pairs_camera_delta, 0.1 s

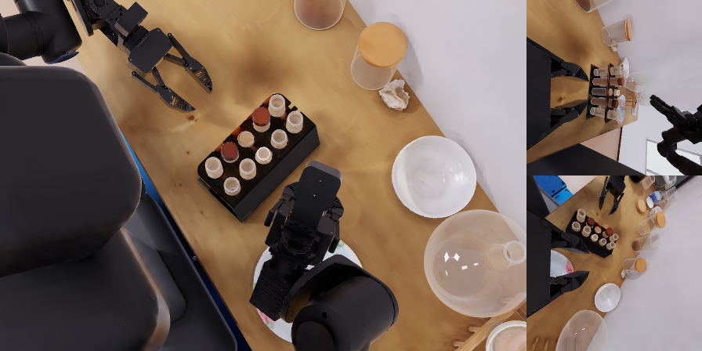R 77 33 993, 22 -38 90, 93 37 -7, 40. L -117 -141 1196, 73 66 16, -64 75 -18, 42. Camera 1203, 0 -22 -97

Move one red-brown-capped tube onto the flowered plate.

R: position x=-54 y=-36 z=+47 rotation rx=-18.7 ry=-5.6 rz=-7.9 grip=-1 | L: position x=+12 y=+11 z=+17 rotation rx=-0.8 ry=+2.7 rz=+4.2 grip=-1
